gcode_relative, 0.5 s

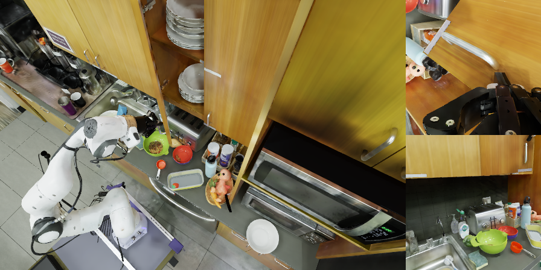R 397 43 639, 73 -13 -67, 68 18 71, 1. Camera 65 -488 1566, 38 32 -87, 63 -77 0

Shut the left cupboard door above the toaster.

G91 G1 X96.9 Y-34.5 Z0.3 A0.0 B0.0 C10.5 S0.3
